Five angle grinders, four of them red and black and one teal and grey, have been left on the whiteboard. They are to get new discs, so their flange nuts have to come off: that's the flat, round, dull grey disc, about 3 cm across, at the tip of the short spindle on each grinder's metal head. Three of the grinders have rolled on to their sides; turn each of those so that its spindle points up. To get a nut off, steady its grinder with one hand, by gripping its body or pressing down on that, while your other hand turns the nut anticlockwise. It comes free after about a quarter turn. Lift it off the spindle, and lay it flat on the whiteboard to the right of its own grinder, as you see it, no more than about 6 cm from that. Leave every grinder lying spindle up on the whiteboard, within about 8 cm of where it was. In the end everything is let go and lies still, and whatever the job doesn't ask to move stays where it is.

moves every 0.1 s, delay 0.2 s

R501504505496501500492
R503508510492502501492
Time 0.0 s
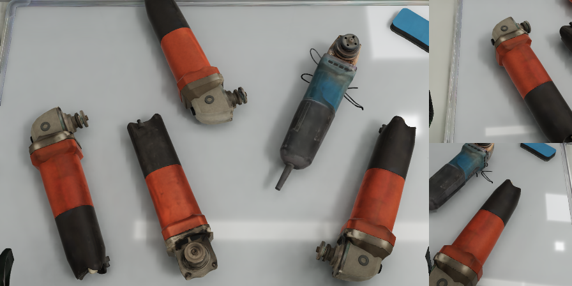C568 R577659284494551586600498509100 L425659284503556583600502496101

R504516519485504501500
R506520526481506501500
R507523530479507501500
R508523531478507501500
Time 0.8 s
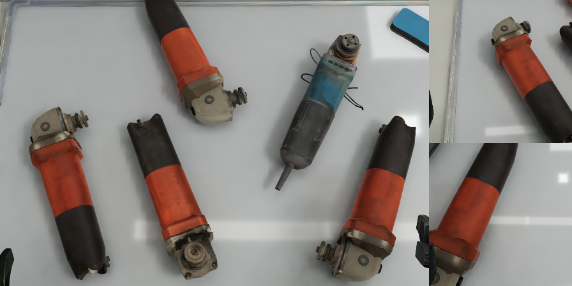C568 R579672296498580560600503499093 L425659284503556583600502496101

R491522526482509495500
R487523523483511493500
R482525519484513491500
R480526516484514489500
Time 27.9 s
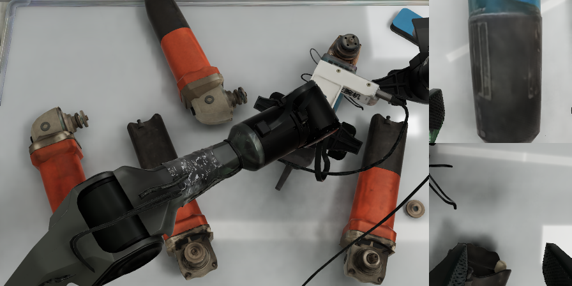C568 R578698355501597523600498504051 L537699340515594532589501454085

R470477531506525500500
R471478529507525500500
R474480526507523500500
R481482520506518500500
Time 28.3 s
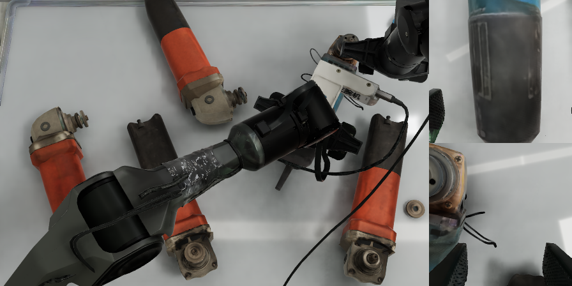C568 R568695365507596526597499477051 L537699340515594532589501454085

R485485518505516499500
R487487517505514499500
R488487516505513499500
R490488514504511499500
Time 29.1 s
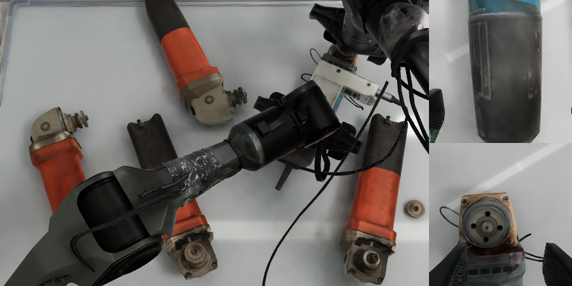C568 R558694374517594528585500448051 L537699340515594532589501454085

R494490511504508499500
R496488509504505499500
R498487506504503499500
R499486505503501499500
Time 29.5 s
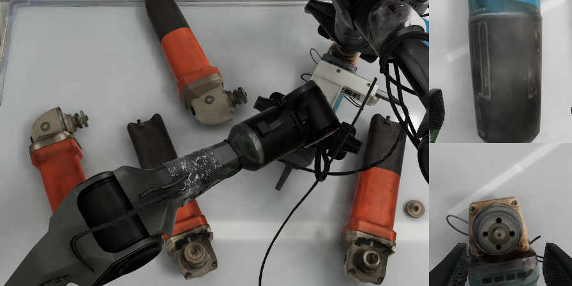C568 R557695376519594528581501442051 L537699340515594532589501454085

R499486504503501499500
R499486504503501499500
R499487504503501499500
R499489504
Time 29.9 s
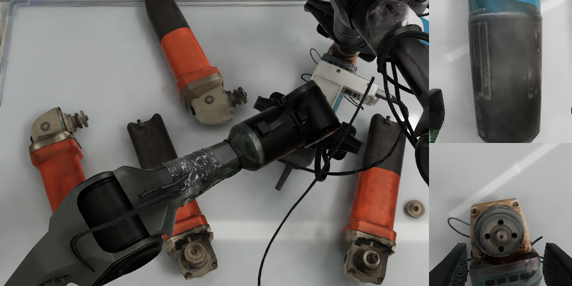C568 R557694376520594528581501441051 L537699340515594532589501454085

R499492502
R500494501
R500496500
R500497501
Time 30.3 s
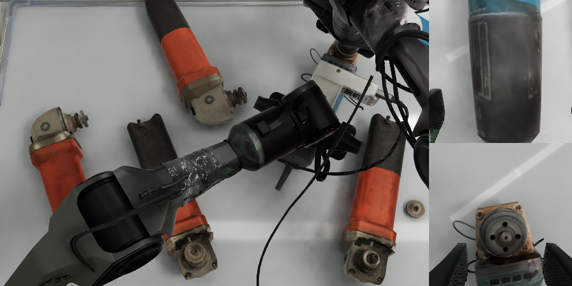C568 R556692377521593530580501440051 L537699340515594532589501454085

R500497501
R500498500
hold
hold
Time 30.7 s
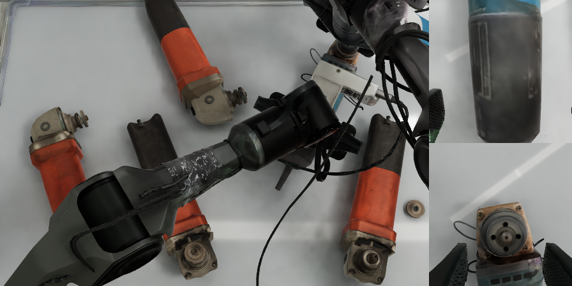C568 R556692377521593530580501440051 L537699340515594532589501454085

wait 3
R502511502 L502512505
R504520504 L505524509
R505523505 L506531512
R504524506 L507533514
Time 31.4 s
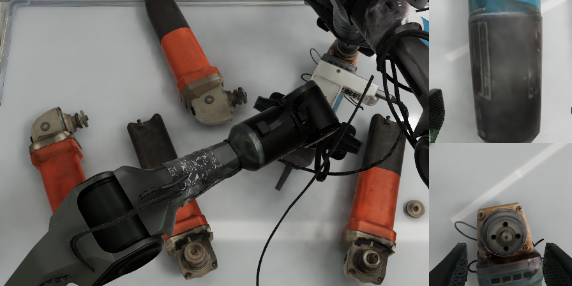C568 R556692377521593530580502440051 L537700340515594531589501454085

R504519504 L505521512
R504513503 L505512510501500498495
R503509502 L504507509501500498495
R503508502 L504504508501500498492
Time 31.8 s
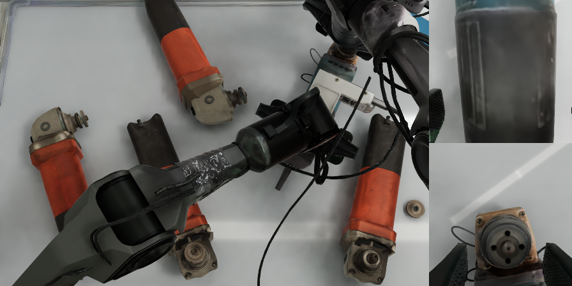C568 R557696378521593530580501440051 L538710341513594530589502454084

R503508501 L503503506501500499494
R503508501 L503503505
R502507501 L502502505
R501505500 L502502504
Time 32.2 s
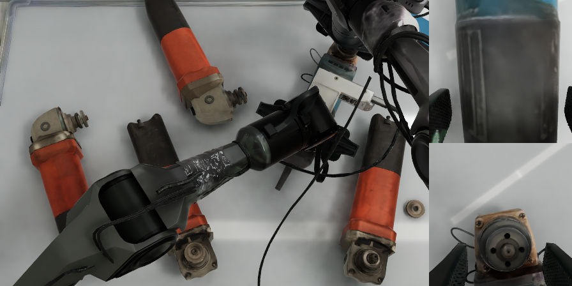C568 R557697379521593530580501440051 L538710342514594531589502455075

R500502500 L501503504
R500500500500499500494 L501502504501500499493
R500500500500500500494 L500502503501500499493
L501501502
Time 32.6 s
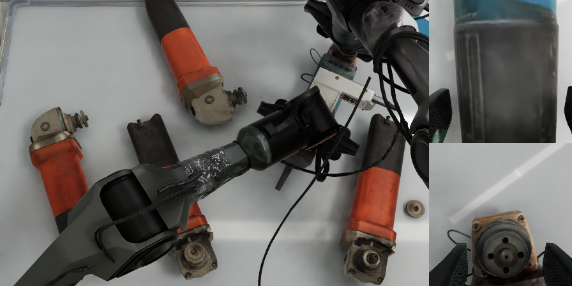C568 R558698379521593530580501440050 L539711343514594531589502455074

hold
hold
L499501499
R500500500500500500460 L499501499499500500460
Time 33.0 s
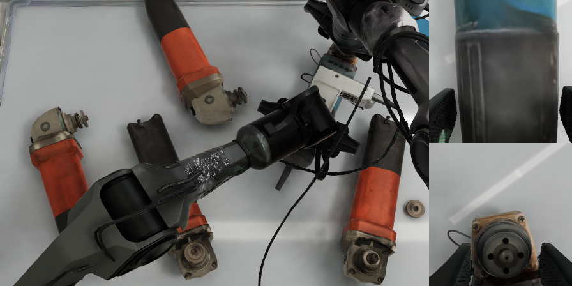C568 R558698379521593530580501440045 L539711344515594532589501455069

R500500500500500500460 L499500499499500500460
R500500500500500500470 L500499500500500500460
R500500500500500500472 L500499500500500500460
R500500500500500500472 L500499500500500500460
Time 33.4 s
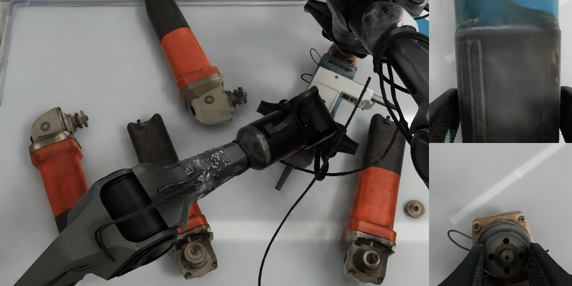C568 R558698379521593530580501440029 L539711344515594532589501454063

R500500500500500500472
R500500500500491500490
R500500500500483499490
R500500500500476499490
R500500500500473499490
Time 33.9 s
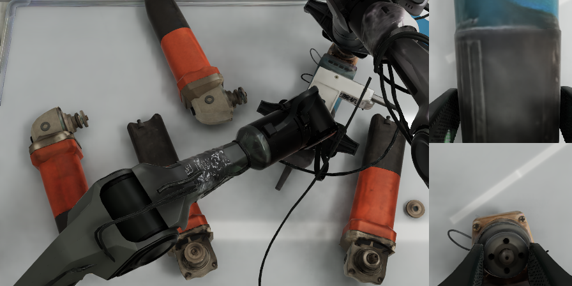C568 R558698379520593531582501443029 L539711344515594532589501454063

R499500501501472499490
R499500500501472499490
R499500500500472499490
R499500500500472499490
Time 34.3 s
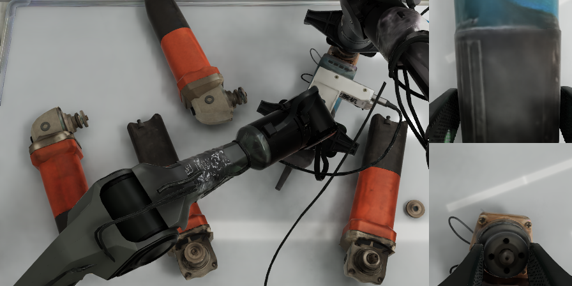C568 R558698379511593535595501468029 L539711344515594532589501454063

R499500500500472499490
R499500500500472499490
R499500500501472499490
R499500500501472499490
